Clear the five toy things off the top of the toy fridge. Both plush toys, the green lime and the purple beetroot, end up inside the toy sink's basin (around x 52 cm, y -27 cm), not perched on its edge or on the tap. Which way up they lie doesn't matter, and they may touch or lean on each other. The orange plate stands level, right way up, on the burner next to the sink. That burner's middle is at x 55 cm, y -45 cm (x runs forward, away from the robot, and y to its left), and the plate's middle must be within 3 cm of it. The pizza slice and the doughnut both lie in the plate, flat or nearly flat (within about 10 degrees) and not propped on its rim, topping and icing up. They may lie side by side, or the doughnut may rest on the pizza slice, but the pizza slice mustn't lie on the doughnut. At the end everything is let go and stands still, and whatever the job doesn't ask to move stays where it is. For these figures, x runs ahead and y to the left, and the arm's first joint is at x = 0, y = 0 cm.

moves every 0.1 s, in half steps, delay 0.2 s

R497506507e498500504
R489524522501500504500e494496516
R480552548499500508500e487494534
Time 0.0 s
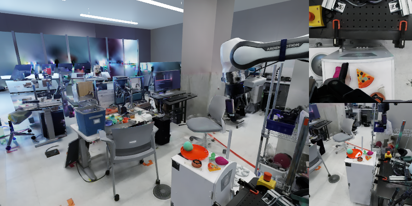C515 R598569431518598488425505433088e668503354

R470588575499500513500e478490552
R466622597497500517500e469490571
R468652611498500518500e460490585
R473672617500502517500e451494593
R482682616504502517500e445498595
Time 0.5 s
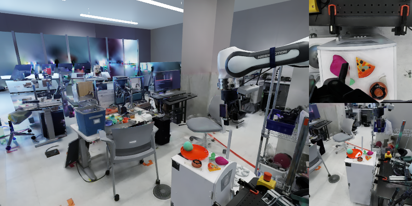C515 R593586446509599488424499435088e663502364

R494686609508504514500e442504595
R508682602510504510500e440508589
R522670590511504509500e442512580
R531650579513502505500e445514571
R535626563513502505500e453514558
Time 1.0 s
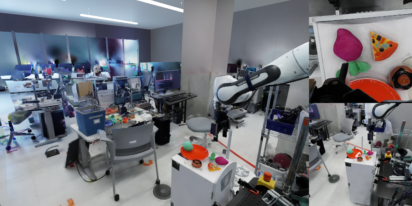C515 R594620466502600493422497437088e654503379

R532596549512500504500e464514543
R523562533510500503500e477510526
R513532518505500504500e489504513
R506510508
hold
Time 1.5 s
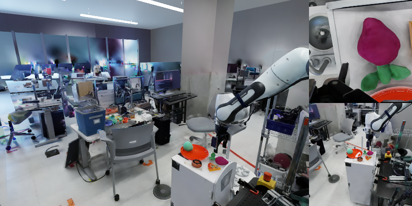C515 R599636474502600499421501439088e647505387

R497496500
R497496500
R497496500
hold
hold
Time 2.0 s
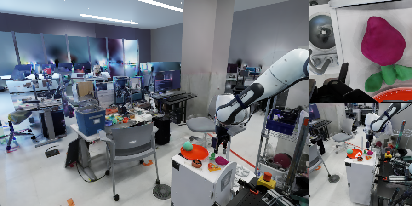C515 R599636475501600499421500438088e646505388

R499498496
R499498496
R500498497
hold
hold
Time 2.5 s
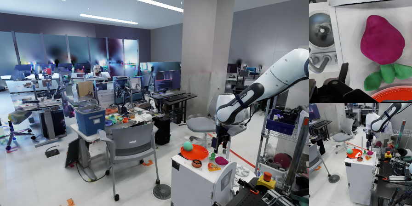C515 R599636474500600500421500438088e647505388

hold
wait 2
R503508498500490500500
R505516494500482500500
R507530490500472500494
R509542489502466499494
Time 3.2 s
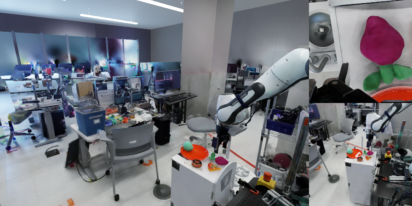C515 R599636474500600500425499434087e647505388

R507536493502474499495
R506540498500482497500
R502540503499490498500
R501540504499492498500
R499538506
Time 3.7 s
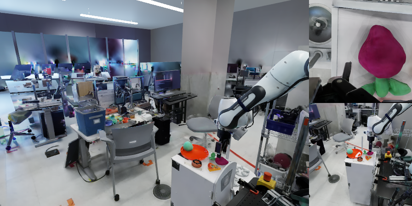C515 R601642471499600500435500424081e646505389

R500536507
R497526507
R497524507
R497524507
R496526505
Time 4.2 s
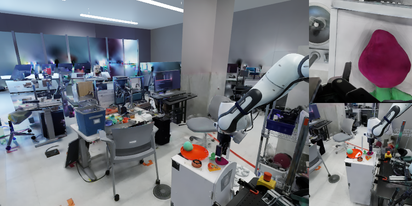C515 R601646472500600500436500423081e643506391

R496526505
R496522505
R496516505
R495512506
R493510505
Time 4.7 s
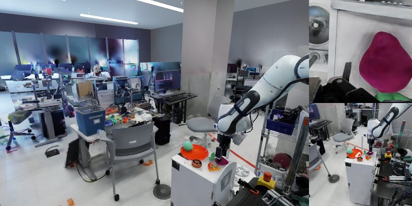C515 R602648472500600500436500423081e642507392

R495508506
R497506507
R499504508
R500500507
R499498506
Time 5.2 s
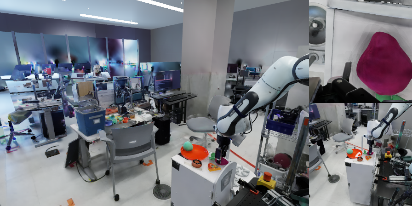C515 R601650472500600500436500423081e641507393

R500498503
hold
hold
hold
hold
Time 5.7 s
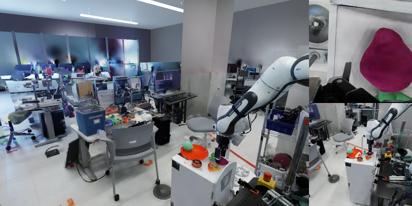C515 R601649473500600500436500423081e641508393

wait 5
R502500496500500500460
R502500496500500500460
R502500496500500500460
R502500496500500500460
R502500496500500500460
R502500496500500500460
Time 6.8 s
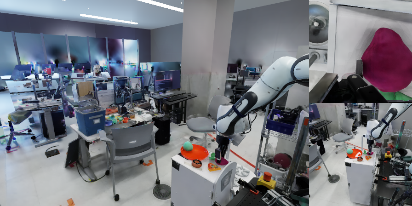C515 R601649473500600500436500423053e641508393

R502500496500500500460
R502500496500500500460
R502498499
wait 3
R504464502
R507430507500504503490
R527420528499508506490
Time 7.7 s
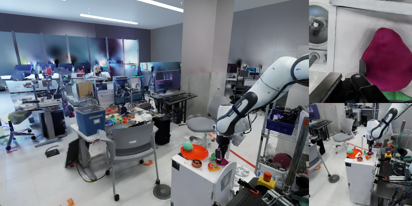C515 R601649472500600500436500423053e643507392

R546422548499512506490
R563434565499514506490
R550458553500508503490
R549474556500508503490
R545482561499510506490
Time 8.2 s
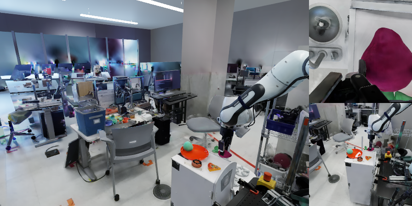C515 R608637478496600499431497427053e648505389

R552484571497512507490
R545488564498510504490
R550492570498510504490
R550498575496512505490
R556498583496514505490
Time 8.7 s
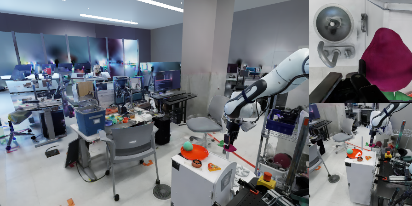C515 R619634488492600499426493433053e650505391

R546502573498510504490
R549512573496512505490
R549522573495514506490
R557530580495518506490
R547528570496514505490
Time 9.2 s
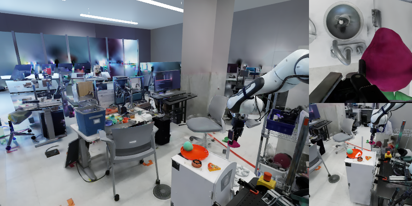C515 R629634498486599499421488440053e649508397

R542548563495514506490
R535566556495516506490
R535582556493518507490
R527570549495514506490
R519578541496512505490
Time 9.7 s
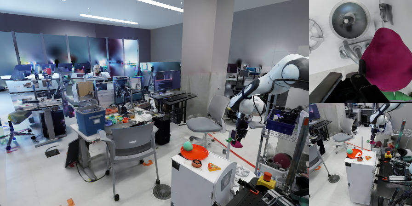C515 R638642505480598497416482450053e646513407

R509586533496512505490
R505596528497514507490
R504582527498510504490
R506588525500510503490
R502592523500512503490
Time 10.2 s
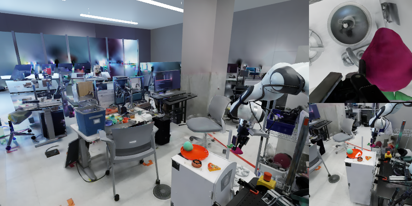C515 R640656506475597495413475457053e644519416

R499602520501514504490
R501586519500510503490
R503592518500510503490
R502594520500510503490
R501602519501512504490
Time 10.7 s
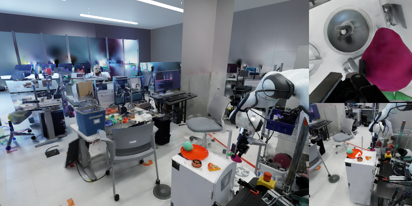C515 R640670505471595494411471464053e643527424

R503588518500510503490
R503594518500510503490
R503598518500512503490
R502606516500514503490
R503590518500510503490
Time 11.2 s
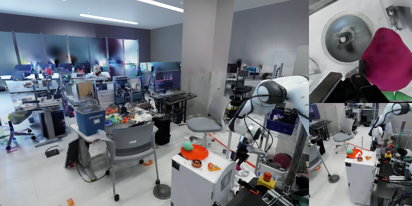C515 R639683504467594493410467471053e643534431

R503596515500510503490
R502598516500512503490
R502608516498512504490
R503592515500510503490
R500596517500510503490
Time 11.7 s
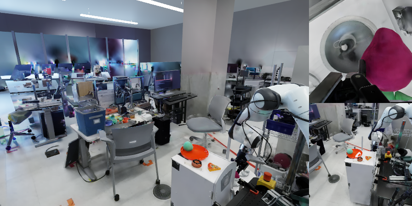C515 R639698502464593493410463479053e645544438

R497600520501510502490
R492604520501510502490
R488612521501508502490
R485618520501508502490
R486606522
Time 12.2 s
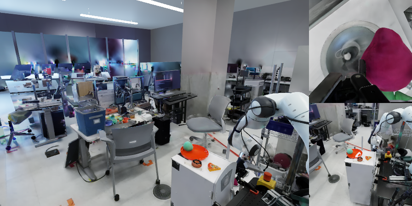C515 R637714502460591493410460485053e646557444

R484606526
R479608529502504499490
R484588529
R479592529
R479592529502506499490
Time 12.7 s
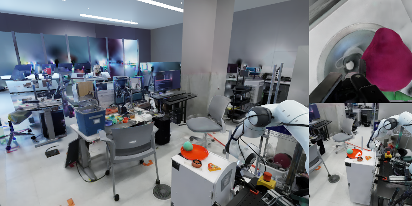C515 R634728503459591492410458486053e646570447

R482578527502506496490
R483578524502506496490
R485572523502506496490
R486566522500506497490
R487562519499506496490
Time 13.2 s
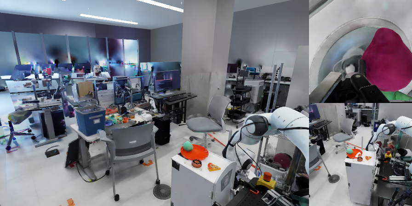C515 R630739506458590493411457485053e646582448

R490554517499506496490
R492548513499506496490
R493544510499504496490
R493542507498504494490
R493540507498504494490
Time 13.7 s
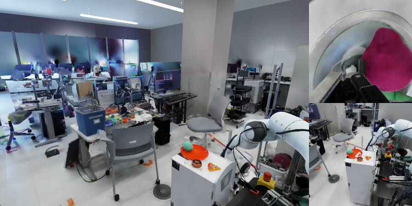C515 R628744508457590494411457486053e645589448

R493540505498502494490
R495536503498502494490
R498532501498502494490
R500526500498502494490
R502522499498502494490
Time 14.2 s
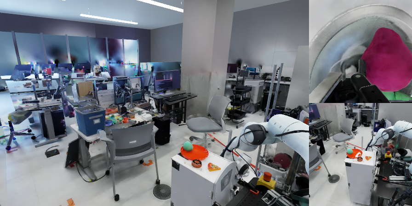C515 R626747509457590494411457486053e645592448

R502520499498502494490
R502520499498502494490
R503520498498502494490
R503516498
R503510500
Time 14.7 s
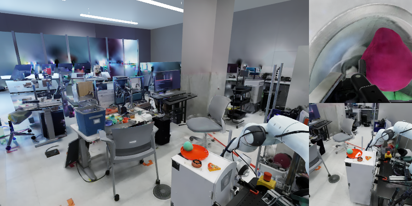C515 R626749509458591494410458487053e645593448

R503504500
R504498502
R504496502
R503496500
R502496499
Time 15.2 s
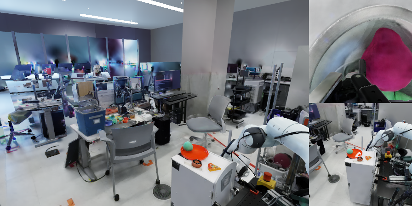C515 R626750509460591494410459488053e644595447

R500496497
R500496497
R500496497
R500496497
R500496497
R500496497500500500520
R500496497500500500520
R500496497500500500520
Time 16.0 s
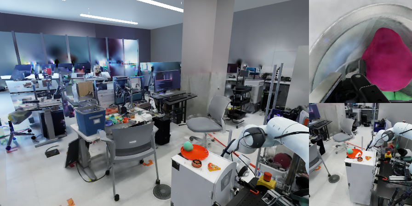C515 R627750510460591495409459488053e644595447

R500496497500500500514
R500496497
R500496497
R499498496
hold
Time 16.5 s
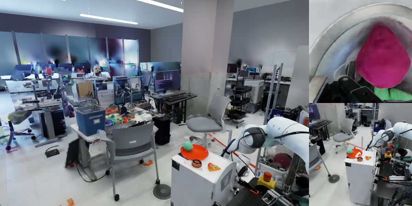C515 R627750510460591495409459488073e644595447

hold
hold
hold
hold
R511472505
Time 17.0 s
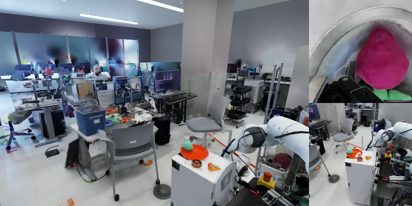C515 R627750509460591494409460488073e644593448

R523444505
R540402508
R553368509
R550342509501494502500
R541328506500492503500
R517324503500486500500
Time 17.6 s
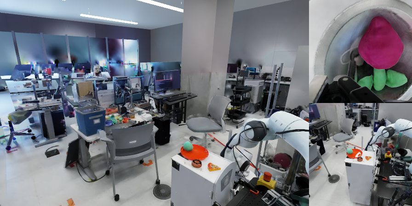C515 R634733514462592497408462488073e645579447

R495324503500484497500
R473332507503480493505
R456338511503480490505
R447342515502480489506
R445346519502480489500
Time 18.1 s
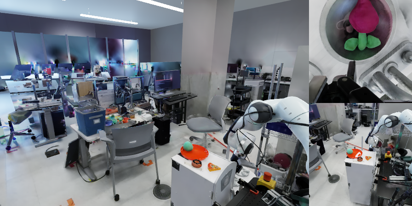C515 R634705519464593498409465478078e644557443

R447348523502480489500
R451350525504480488500
R446352521502480486505
R441354517502480486505
R428360509502480486505
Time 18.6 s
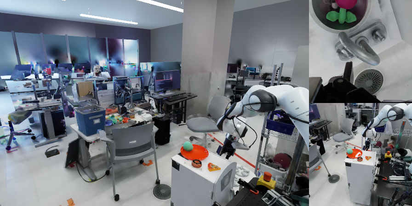C515 R621674525473596498411474462083e636539433

R418366502502480486500
R407374493503478483500
R399382486503478483500
R389394475503478483500
R384402472503478483500
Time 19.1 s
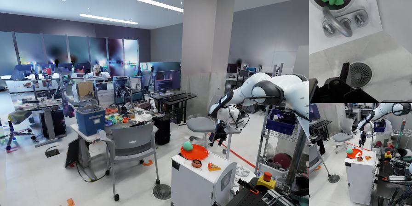C515 R604650524481598498416483448086e631529422

R396420471501482484500
R408436474502486486500
R422448479502488486500
R446462489502492489500
R447462491500492490500
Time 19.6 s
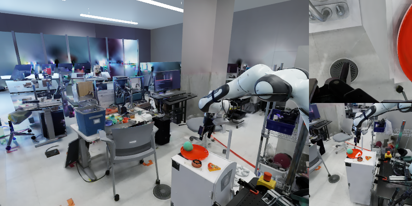C515 R584637516487599499422489438086e627524414

R441460490499492488500
R431454485501490487500
R439460489502492489500
R432470487502490489500
R435482487501490487500
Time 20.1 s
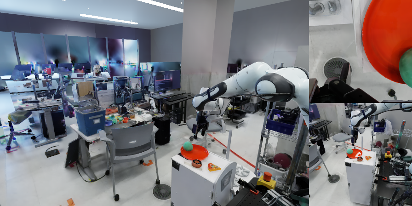C515 R572631511492600499427493432086e624523410

R436488489501490487500
R439494494501492487500
R452498502500494490500
R465512510501496492500
R474520516501498492500
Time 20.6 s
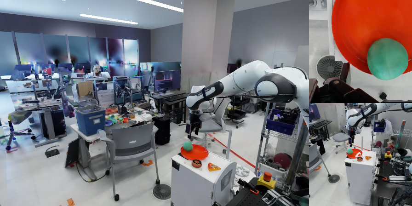C515 R563629506495600499431496428086e621523408

R480524517501498492500
R479524519501500492500
R477522519503500493500
R477520519503500493500
R477520519503500493500
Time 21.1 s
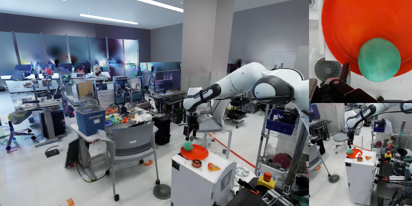C515 R561633505498600498433497426086e619525409

R478518521504500495500
R481514521
R483510524
R484506526
R484504526
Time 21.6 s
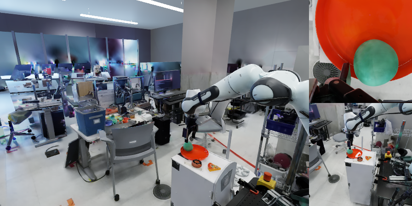C515 R560635504499600498433497425086e617526409

R484502526
R486504525
R486504522
R488502518
R491500511
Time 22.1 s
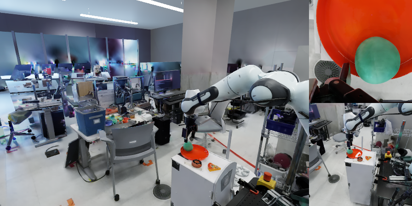C515 R558636506500600499433499426086e616527410

R496496505
R500496500
R505496497
R505496494
R505498494
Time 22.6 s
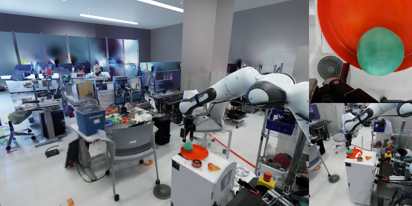C515 R557636508500600501433501426086e615529411

R505498494
R505498494
R504496495
R503496493
R501496494
R501496494
R501496494
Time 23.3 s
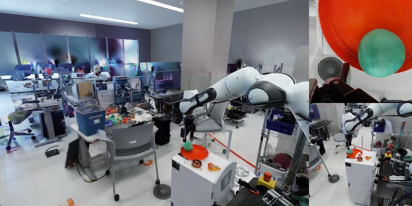C515 R557636508500600500433500426086e615529411

R502498496
hold
R503502498
R503502498
hold
hold
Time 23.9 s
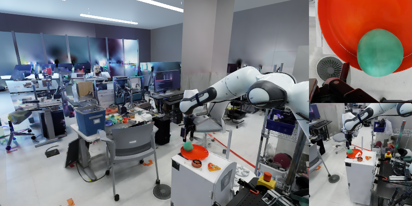C515 R558635507500600500433500426086e616528411

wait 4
R501524504
R502542506
R504552509
R499556513
R496554515
